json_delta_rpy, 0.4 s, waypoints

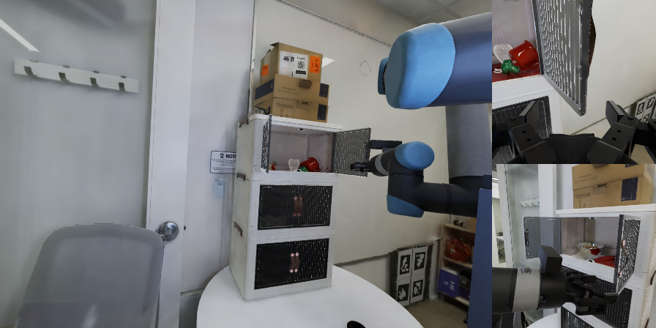R 499 -261 610, 85 -49 -18, -50 -87 0, 80. Camera -68 461 628, 94 -35 -3, -35 -94 6

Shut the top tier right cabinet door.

{"arm": {"position": {"x": 4.4, "y": -1.1, "z": 3.4}, "rotation": {"roll": -0.5, "pitch": 0.0, "yaw": 0.2}}}
